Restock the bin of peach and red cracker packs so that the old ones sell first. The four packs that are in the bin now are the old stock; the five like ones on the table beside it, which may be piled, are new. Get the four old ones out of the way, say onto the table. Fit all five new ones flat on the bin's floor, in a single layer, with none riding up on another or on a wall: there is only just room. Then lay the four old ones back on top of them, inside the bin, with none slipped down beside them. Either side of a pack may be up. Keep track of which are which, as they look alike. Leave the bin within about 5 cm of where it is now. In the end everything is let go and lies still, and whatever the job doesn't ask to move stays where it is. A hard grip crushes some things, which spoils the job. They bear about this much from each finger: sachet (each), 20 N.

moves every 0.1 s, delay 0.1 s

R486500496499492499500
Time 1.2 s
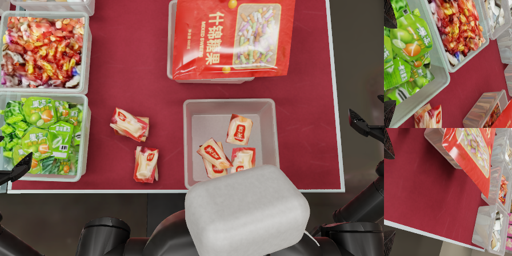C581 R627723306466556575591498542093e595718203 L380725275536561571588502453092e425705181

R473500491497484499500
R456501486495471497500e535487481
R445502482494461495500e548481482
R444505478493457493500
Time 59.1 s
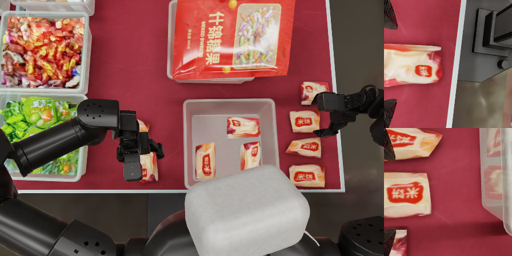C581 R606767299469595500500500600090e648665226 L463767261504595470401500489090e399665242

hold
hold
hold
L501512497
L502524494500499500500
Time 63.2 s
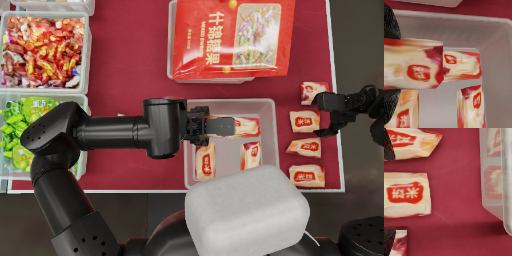C581 R606767299469595500500500600090e648665226 L518747290533593517501518402065e426678265

L509496505
L500499502
hold
hold
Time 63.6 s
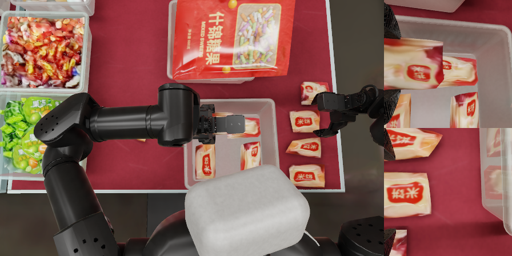C581 R606767299469595500500500600090e648665226 L522746291531593519503519402065e432678268

L498514501
L497529502
L492551502500502501500
L491565503500503501500e493502496
L489564502498502503500
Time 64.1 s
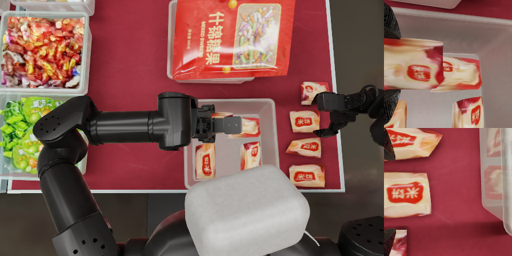C581 R606767299469595500500500600090e648665226 L522763294534592520501521402065e431679267

L491553504498501503500
L498534504
L498522500
L501509497500500500514
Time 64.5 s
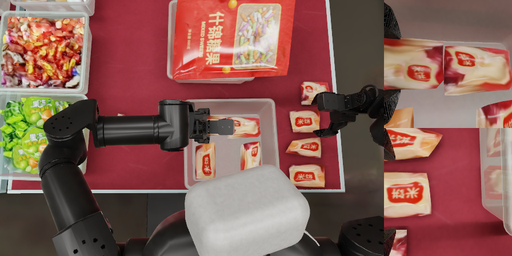C581 R606767299469595500500500600090e648665226 L520779296532593518500519402065e431681266

L501503495500500500510e499507495
L501500495500501500507
L501499498
hold
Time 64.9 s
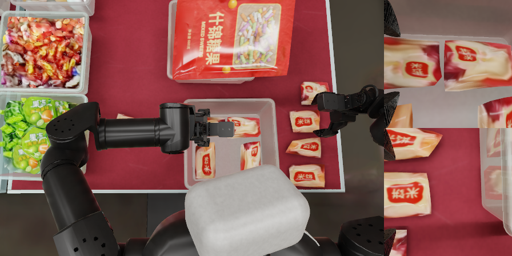C581 R606767299469595500500500600090e648665226 L520779294532593518499519402074e431682265

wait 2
L500485497
L500470495
L496448500499503499500
L490434503498506499500
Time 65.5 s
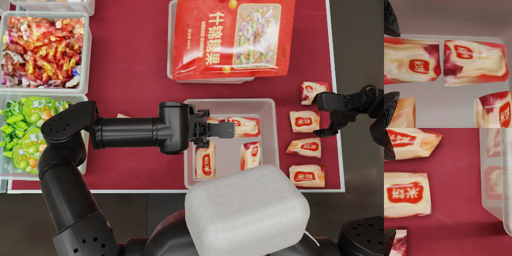C581 R606767299469595500500500600090e648665226 L519772291531594516498517402074e429679265

L470435510499507500506
L454445509498508500506
L435468510497508501508e443458467
L426485509497508501505e444472453
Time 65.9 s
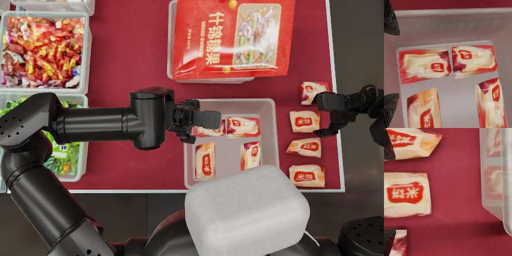C581 R606767299469595500500500600090e648665226 L506748293534594507486513402079e415661262

L421504504495507502506
L423513504496507502500
L424525505496506503506
L427531505495506503505
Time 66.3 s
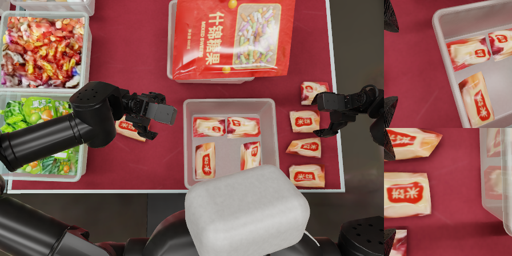C581 R606767299469595500500500600090e648665226 L476749294533594498472508404085e398654244

L435537504495505502505
L440540504496504502500e498515490
L456533502497502502500e500515496
L472524502498500501500
